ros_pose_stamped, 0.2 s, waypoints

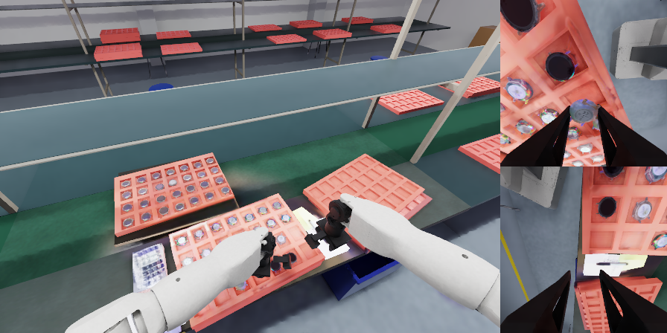R 564 -229 199, 0 0 -100, 90 44 0, 46. L 507 13 112, 1 0 -100, -100 8 -1, 42. Base. Camera 157 60 948, 74 -1 -68, -1 -100 1
right_pose: {position: {x: 0.5641, y: -0.2289, z: 0.1990}, orientation: {x: -0.530, y: -0.848, z: 0.002, w: 0.001}}
right_gripper: {position: 0.0458}
left_pose: {position: {x: 0.5068, y: 0.0135, z: 0.1117}, orientation: {x: -0.679, y: 0.734, z: -0.003, w: 0.003}}
left_gripper: {position: 0.0422}
base: {forward: 0.0000, left: 0.0000, turn_left: 0.000}

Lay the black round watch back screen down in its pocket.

right_gripper: {position: 0.0453}
left_pose: {position: {x: 0.5064, y: 0.0123, z: 0.1116}, orientation: {x: -0.679, y: 0.734, z: -0.003, w: 0.003}}
left_gripper: {position: 0.0323}
base: {forward: 0.0000, left: 0.0000, turn_left: 0.001}
